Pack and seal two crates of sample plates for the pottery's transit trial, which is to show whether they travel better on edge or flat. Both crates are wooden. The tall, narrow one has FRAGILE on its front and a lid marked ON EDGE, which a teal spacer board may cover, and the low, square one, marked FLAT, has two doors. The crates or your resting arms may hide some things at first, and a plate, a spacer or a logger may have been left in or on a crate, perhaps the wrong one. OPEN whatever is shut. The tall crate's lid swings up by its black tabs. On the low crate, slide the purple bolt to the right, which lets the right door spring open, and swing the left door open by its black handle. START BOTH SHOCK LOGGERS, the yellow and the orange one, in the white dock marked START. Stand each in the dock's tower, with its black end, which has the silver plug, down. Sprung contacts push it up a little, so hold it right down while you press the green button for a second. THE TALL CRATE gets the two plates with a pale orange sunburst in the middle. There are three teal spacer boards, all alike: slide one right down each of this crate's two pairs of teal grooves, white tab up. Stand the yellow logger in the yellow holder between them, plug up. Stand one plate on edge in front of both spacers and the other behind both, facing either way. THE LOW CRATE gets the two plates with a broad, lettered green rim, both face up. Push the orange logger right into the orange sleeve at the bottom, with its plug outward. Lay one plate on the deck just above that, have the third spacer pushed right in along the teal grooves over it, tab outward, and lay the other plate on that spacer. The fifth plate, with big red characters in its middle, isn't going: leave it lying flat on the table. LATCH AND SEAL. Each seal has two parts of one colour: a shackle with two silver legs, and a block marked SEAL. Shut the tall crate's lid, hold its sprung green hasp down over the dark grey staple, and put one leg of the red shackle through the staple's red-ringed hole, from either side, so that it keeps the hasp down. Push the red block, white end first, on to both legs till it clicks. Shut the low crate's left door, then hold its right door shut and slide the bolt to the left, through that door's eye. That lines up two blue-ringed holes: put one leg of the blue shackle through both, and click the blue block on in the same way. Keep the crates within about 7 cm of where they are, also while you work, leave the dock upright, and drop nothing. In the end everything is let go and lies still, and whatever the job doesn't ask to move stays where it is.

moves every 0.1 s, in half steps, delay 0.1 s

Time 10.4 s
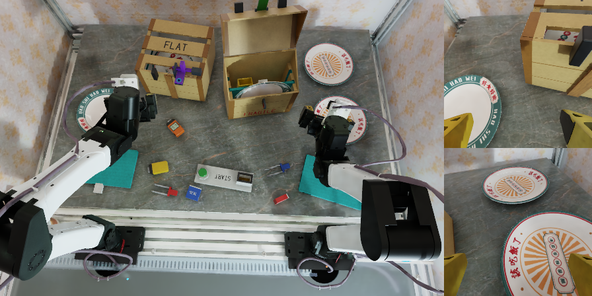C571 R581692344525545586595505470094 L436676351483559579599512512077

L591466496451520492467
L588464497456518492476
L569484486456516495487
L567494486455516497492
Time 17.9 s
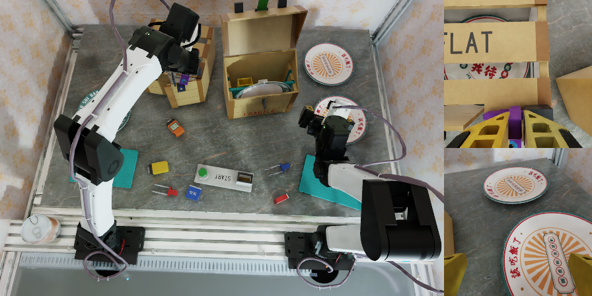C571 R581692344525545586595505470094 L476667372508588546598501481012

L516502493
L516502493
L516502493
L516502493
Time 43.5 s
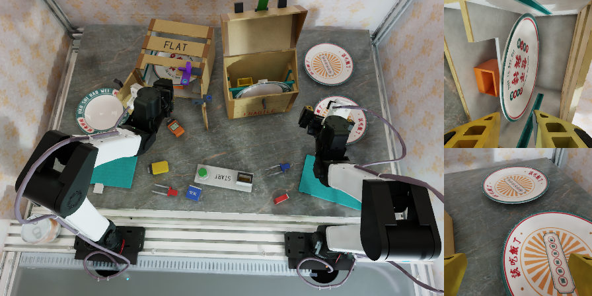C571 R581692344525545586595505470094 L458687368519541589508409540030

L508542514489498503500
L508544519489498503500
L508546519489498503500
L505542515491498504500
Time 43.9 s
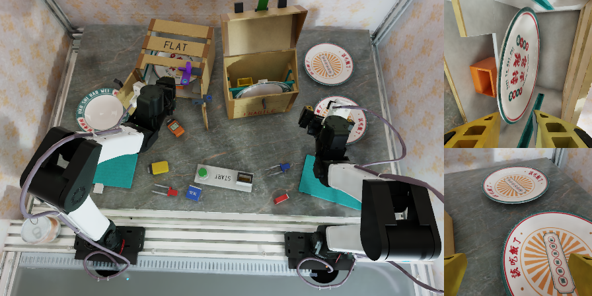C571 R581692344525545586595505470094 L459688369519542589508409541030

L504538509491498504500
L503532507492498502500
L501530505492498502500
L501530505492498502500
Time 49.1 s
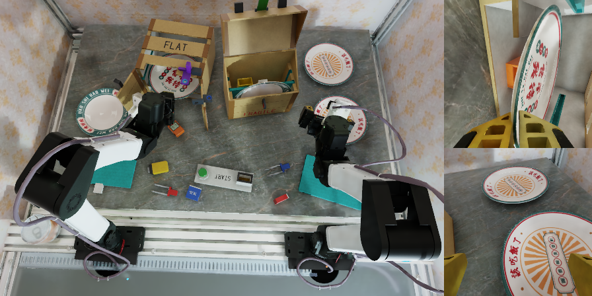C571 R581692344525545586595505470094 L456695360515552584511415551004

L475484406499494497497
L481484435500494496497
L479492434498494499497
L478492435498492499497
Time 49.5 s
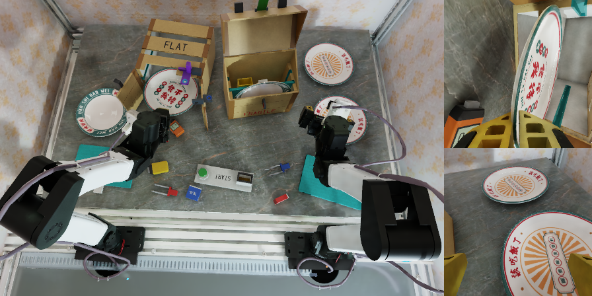C571 R581692344525545586595505470094 L453695346515554583512416553004

L477494433498494499497
L479492438499492497497
L482488449502492497497
L481486454505492496497
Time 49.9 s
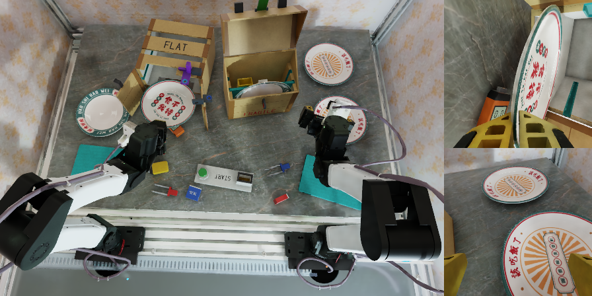C571 R581692344525545586595505470094 L451697337514557581513418556004

L483482462508492495497
L487474476509492493497
L500456481516496489497
L508442479520502486497
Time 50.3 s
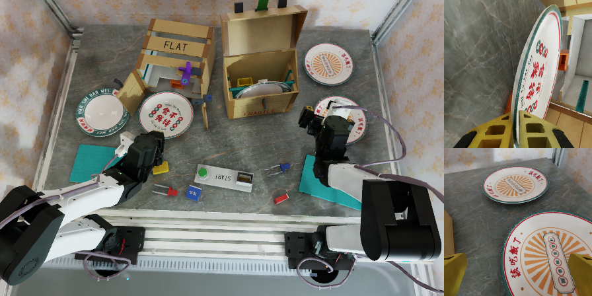C571 R581692344525545586595505470094 L449700329512560579515420559004

L509446485520500486497
L505456496516498489497
L500466504512494491497
L497470505512494491497
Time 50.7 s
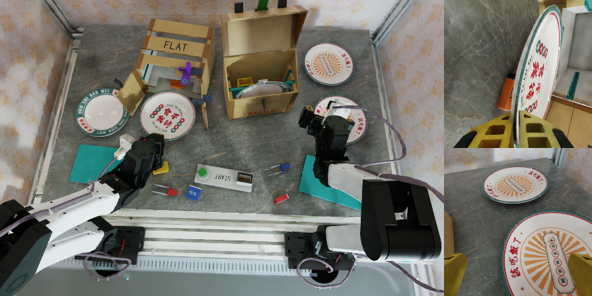C571 R581692344525545586595505470094 L450696327516557581515418555004

L497470505512494491497
L497470505512494491497
L499470506511494490497
L500472507510496492497
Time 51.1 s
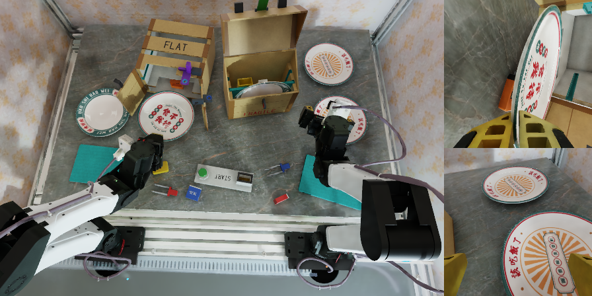C571 R581692344525545586595505470094 L450696326516556581514417554004

L503482507508498495497
L504490505
L503494502
hold
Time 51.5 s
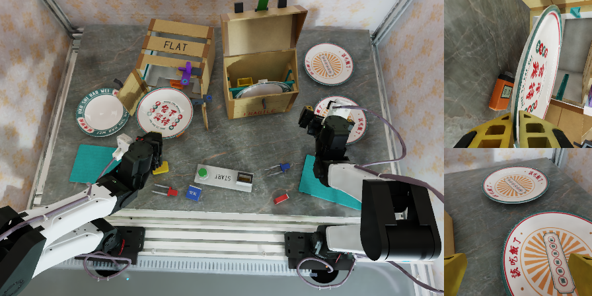C571 R581692344525545586595505470094 L450693327516553584511415551004

hold
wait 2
L491490480497496505497
L480478463495494509497
L465446437495490513497
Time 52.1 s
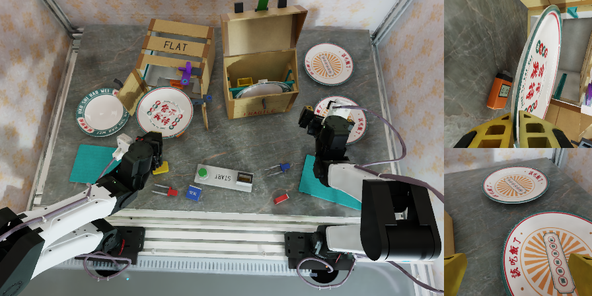C571 R581692344525545586595505470094 L450691326516551584511414550004

L450430421493486519497
L446416416494488522497
L444406422494492522497
L427400440497490521497
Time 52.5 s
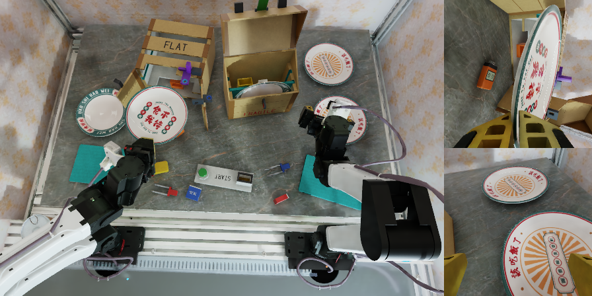C571 R581692344525545586595505470094 L448675316516545588509411544004

L409402453498486522497
L415404479500498523497
L427404501502512524497
L439428524500516523497
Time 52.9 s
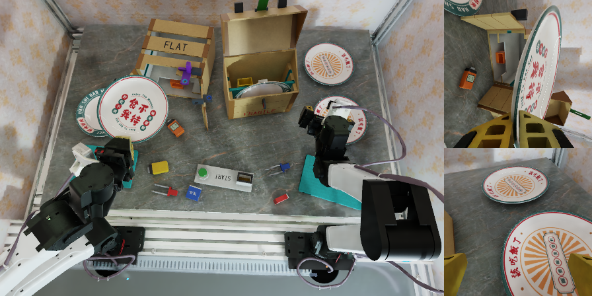C571 R581692344525545586595505470094 L437654311511539592507408538004

L462446536499524521497
L481464543497530517497
L503472537497530512497
L506460548505530508497
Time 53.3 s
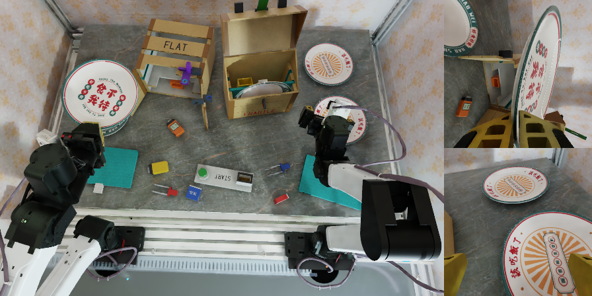C571 R581692344525545586595505470094 L423648317502541591512409541004

L502448559511528504497
L485438575517522503497
L487436564519518504497
L493440566520520502497
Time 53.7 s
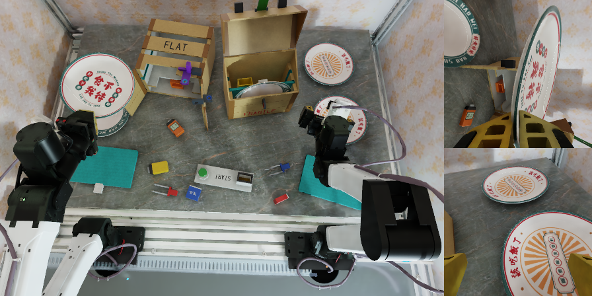C571 R581692344525545586595505470094 L418650325504546589516412545004

L494444571520520502497
L482442585521516501497
L485444575520514502497
L488450574520514502497
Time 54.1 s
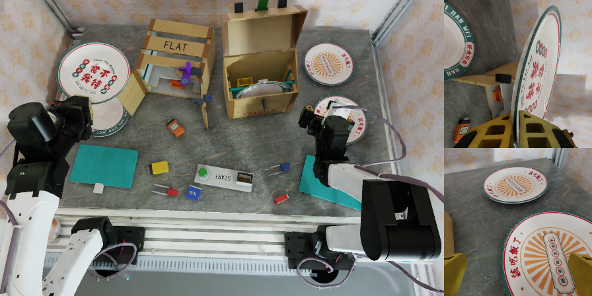C571 R581692344525545586595505470094 L413651335505547588516412545004

L488454579518514501497
L480460591518514501497
L484460577516512500497
L487466576516512500497
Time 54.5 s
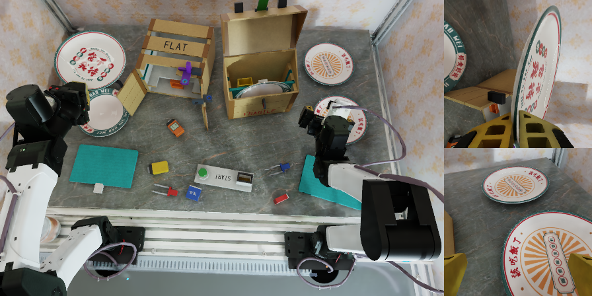C571 R581692344525545586595505470094 L409653346506547588516412546004

L489468580516512500497
L484474593514512499497
L486474578513510501497
L487482576512510500497
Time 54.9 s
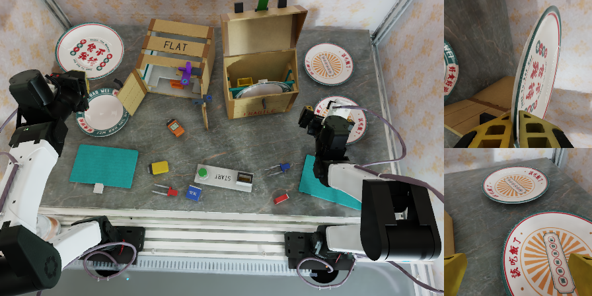C571 R581692344525545586595505470094 L406656356506548588515413547004

L490486578513510498497
L486496590511510497497
L490492575511510497497
L500498574509512496497
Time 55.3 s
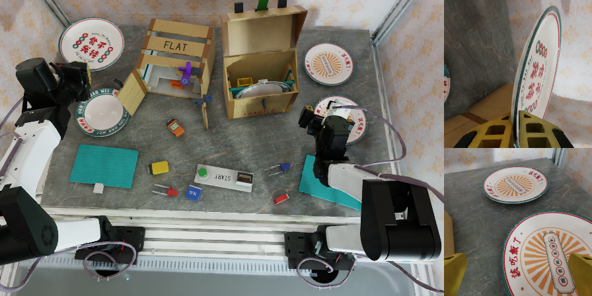C571 R581692344525545586595505470094 L403663367506550587514414549004

L509498578509514493497
L518506590507516492497
L520502575508516491497
L523510570506516490497
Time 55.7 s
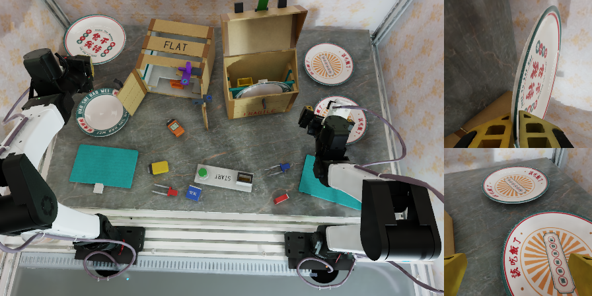C571 R581692344525545586595505470094 L401667376506551586513414550004

L527516572506516490497
L526524585506514490497
L524514568506514490497
L527520563505514491497
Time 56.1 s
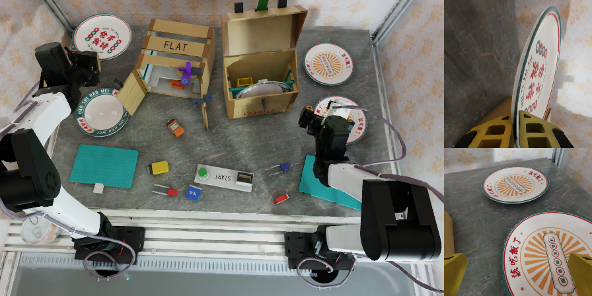C571 R581692344525545586595505470094 L402675385509553584512415552004

L528522566503514490497
L530530579505514491497
L537544578503516490497
L539552570502514489497
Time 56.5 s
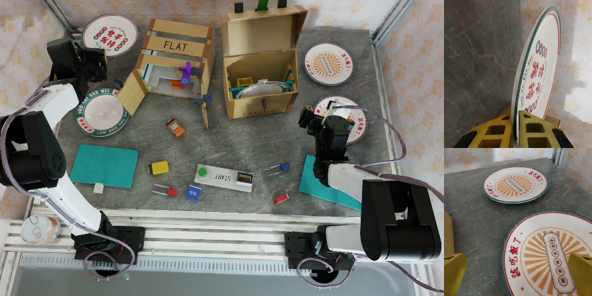C571 R581692344525545586595505470094 L404683393511554583512416553004

L537544562502514489497
L536542557503514490497
L534536553505512491497
L530524546507512492497
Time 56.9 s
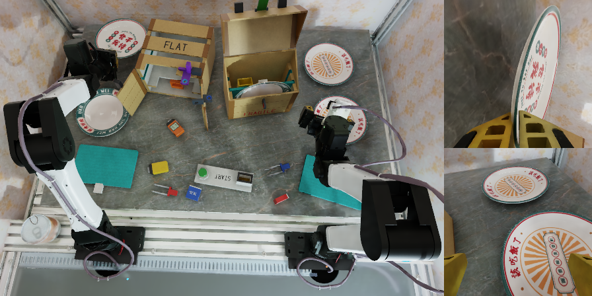C571 R581692344525545586595505470094 L408694400514557581511418556004

L526526530505512491497
L520524517504510493497
L516522512504510493497
L516524508502510492497
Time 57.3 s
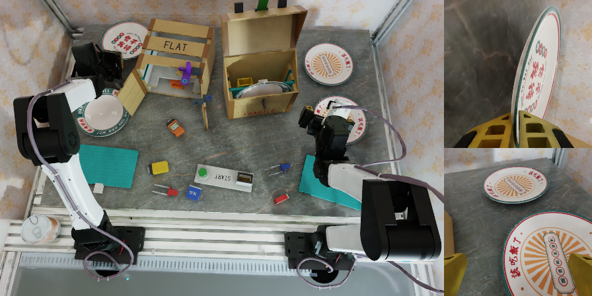C571 R581692344525545586595505470094 L409699403515557581511418556004

L517530503500510493497
L516534500498510492497
L514536497496508495497
L510538495493506496497
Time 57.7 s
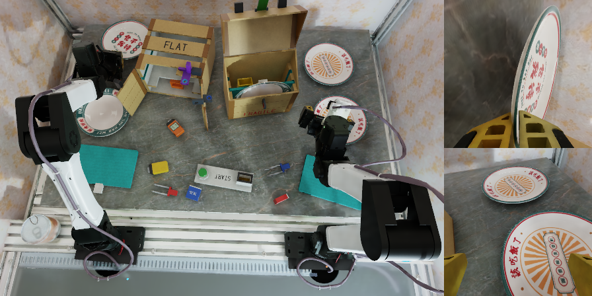C571 R581692344525545586595505470094 L409699403515556582511417555004

L506540490493504496497
L503542490492502498497
L503540490492502498497
L506534494493504496497
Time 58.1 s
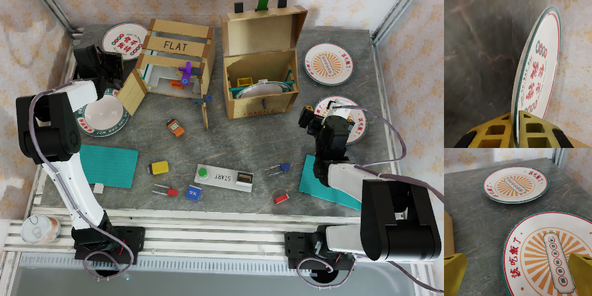C571 R581692344525545586595505470094 L408701403513557581511418556004

L508532495493504496497
L510532495494506494497
L510532495494506494497
L510532495494506494497
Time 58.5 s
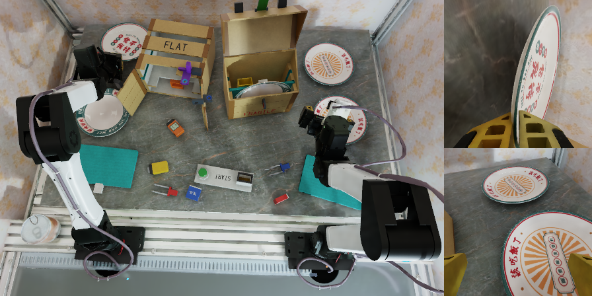C571 R581692344525545586595505470094 L408701403512557581511418556004

L512528496494506494497
L511518497496506495497
L509508496498506496497
L507506497
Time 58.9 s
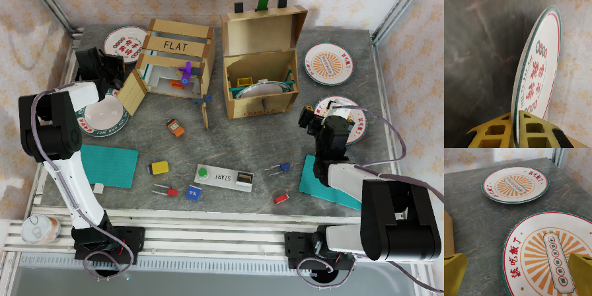C571 R581692344525545586595505470094 L409704402514558580511419557004

L504506498
L502506497
L499506497
L498506496
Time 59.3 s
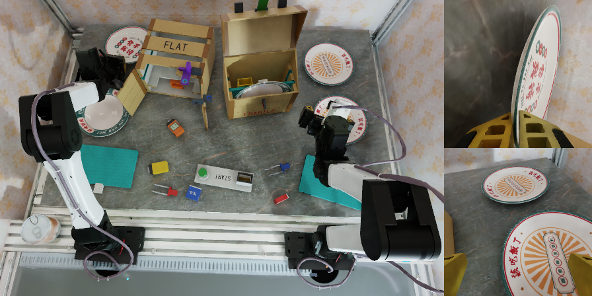C571 R581692344525545586595505470094 L410704402516558580511418557004

L498506496
L500512500502500501497
L502518504505502499497
L502518504
L500514500
L500512496500500500514
